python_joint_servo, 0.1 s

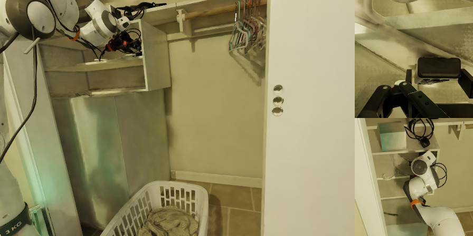R joints -9 11 42 -83 -32 144 29, 706 341 1032, 80 24 -55, -28 96 0, 65. Camera 79 -605 859, 68 70 -22, 71 -70 -8
arm.servo_j([-0.159, 0.200, 0.728, -1.452, -0.557, 2.509, 0.513])
arm.gripper.move(0.065)

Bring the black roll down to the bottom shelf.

arm.servo_j([-0.208, 0.104, 0.743, -1.536, -0.469, 2.528, 0.477])
